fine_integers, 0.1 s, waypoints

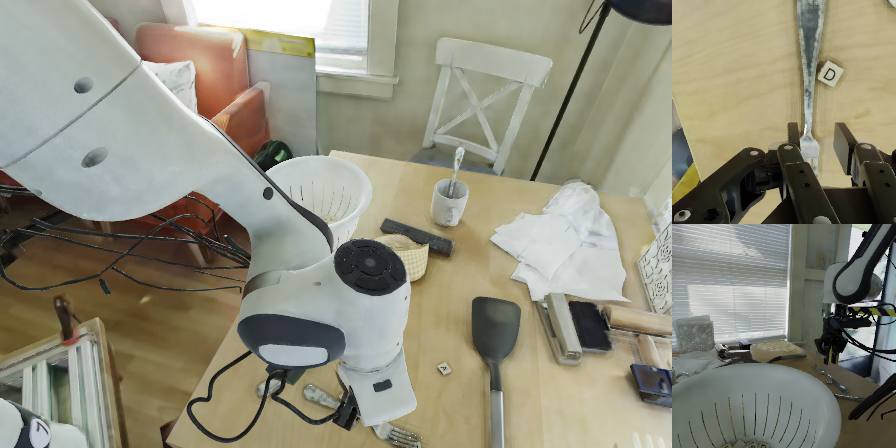R 464 -162 72, 0 0 -100, 84 54 0, 30. Camera 328 -348 688, 35 63 -70, 87 -50 -2
46407,-16233,7208,15056,27559,1,3039

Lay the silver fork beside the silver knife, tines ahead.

46365,-16231,4079,14835,27721,-2,2968
